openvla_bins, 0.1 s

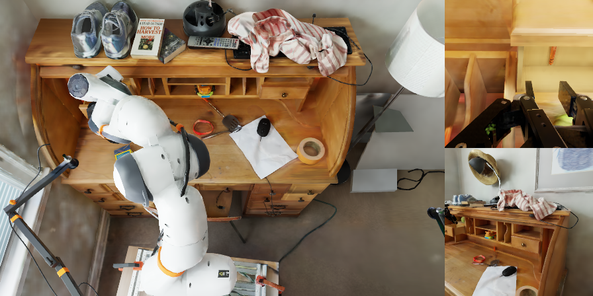R -429 -230 1176, -2 -14 99, -100 0 -2, 35. Camera 1218, 0 -45 -89

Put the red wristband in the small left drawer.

138 128 129 126 129 131 96
